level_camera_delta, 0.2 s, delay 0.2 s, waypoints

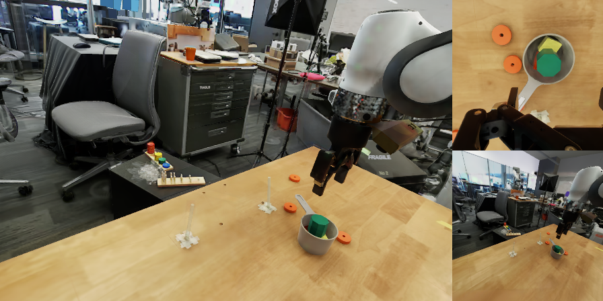R 265 304 479, 0 100 1, -76 1 -65, 88. Camera 464, 6 45 89, 99 -13 0

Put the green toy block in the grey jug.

R506495492499500500499
